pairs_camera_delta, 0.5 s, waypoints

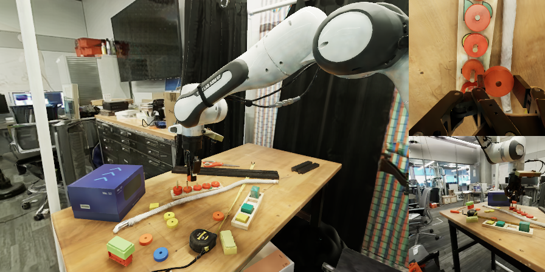R -48 156 776, -1 97 25, 37 24 -90, 36. Camera 432, -3 -97 -25

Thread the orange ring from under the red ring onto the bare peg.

position x=-18 y=+11 z=+22 rotation rx=+0.0 ry=+4.4 rz=-1.4 grip=-36
